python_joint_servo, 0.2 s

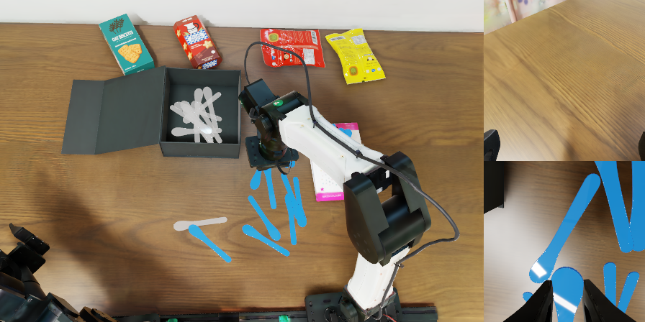R joints 25 112 79 -57 0 21, 327 -105 63, 0 -1 -100, 8 -100 1, 20. L joints 49 29 12 -11 8 3, 181 430 141, 67 59 -46, 66 -75 1, 90. Camera 31 45 924, 33 -10 -94, -11 -99 7
right.servo_j([0.434, 1.953, 1.380, -1.000, 0.001, 0.359])
right.gripper.move(0.020)
left.servo_j([0.863, 0.505, 0.201, -0.184, 0.148, 0.052])
left.gripper.move(0.090)

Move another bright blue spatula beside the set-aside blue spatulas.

right.servo_j([0.402, 1.965, 1.330, -0.959, -0.002, 0.361])
right.gripper.move(0.000)
